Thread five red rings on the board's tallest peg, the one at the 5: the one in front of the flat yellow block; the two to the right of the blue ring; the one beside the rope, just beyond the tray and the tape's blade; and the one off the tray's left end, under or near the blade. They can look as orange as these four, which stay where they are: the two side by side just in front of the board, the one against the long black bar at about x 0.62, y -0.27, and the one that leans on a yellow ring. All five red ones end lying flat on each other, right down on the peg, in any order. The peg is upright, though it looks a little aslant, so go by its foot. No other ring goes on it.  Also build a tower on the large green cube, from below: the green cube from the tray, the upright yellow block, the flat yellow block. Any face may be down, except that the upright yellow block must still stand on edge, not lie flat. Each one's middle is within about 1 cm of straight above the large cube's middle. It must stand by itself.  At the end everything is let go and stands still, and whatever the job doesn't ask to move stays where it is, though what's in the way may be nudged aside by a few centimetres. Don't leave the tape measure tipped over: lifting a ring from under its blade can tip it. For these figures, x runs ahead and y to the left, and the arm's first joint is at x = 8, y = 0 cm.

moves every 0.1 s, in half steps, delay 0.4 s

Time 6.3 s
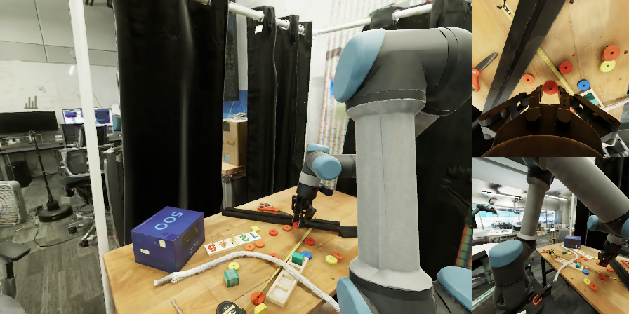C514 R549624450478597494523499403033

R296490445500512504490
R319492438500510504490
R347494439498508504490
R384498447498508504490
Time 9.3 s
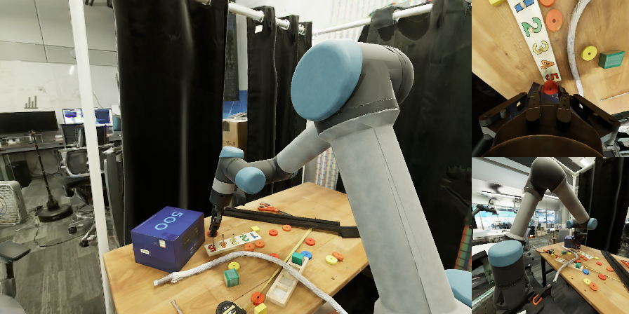C514 R476622433474596497508500400033

R504508494
R504508494
R504508494
R504506494
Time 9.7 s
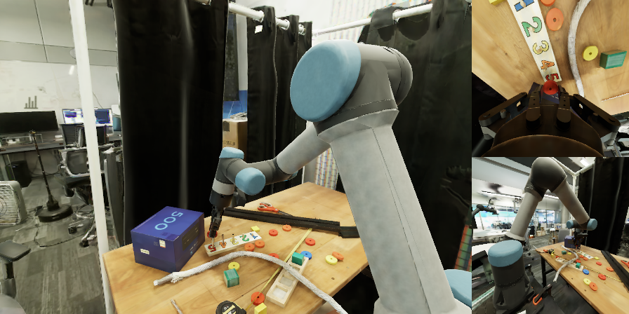C514 R476622433473596498508500400033

R504506494
R504508494
R504508494
R504506494
R504506494
R504508494
R504508494
R504506494
R504500494
R504496494
R504496494
R502496496
R502500498
R502502498
R502504500
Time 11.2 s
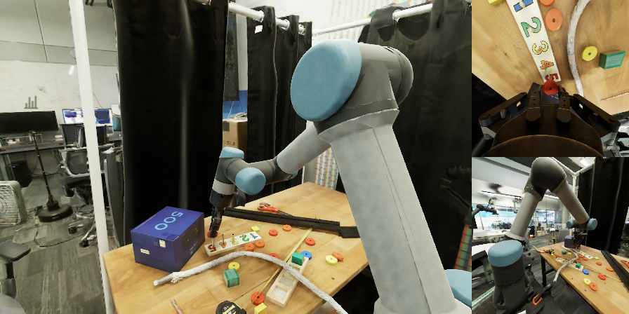C514 R476622433474596497508499400033

R502506498
R502508498
R502508498
R502508498
R502506498
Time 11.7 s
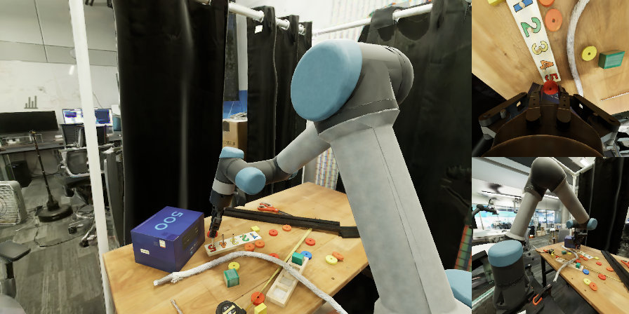C514 R476622433474596497508499400033

R502506498
R502504498
hold
R502514500
